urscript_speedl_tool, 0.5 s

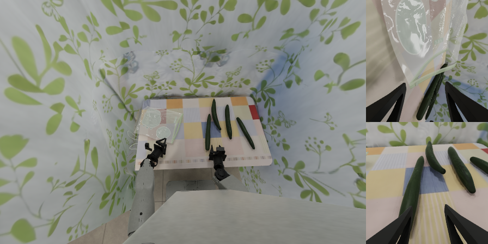R 216 877 228, 6 39 92, 100 0 -6, 49. L -139 884 262, 39 44 81, 10 -89 44, 60. Base. Camera 961, -1 90 43, 100 1 0

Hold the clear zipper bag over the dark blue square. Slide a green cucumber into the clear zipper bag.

speedl(in_tool([-0.010, -0.051, -0.014, -0.06, 0.05, 0.04]), a=5) # right
rq_move(100) # right
speedl(in_tool([-0.023, -0.026, 0.006, -0.08, -0.04, -0.19]), a=5) # left
rq_move(111) # left
set_base([0.000, 0.000, 0.000])
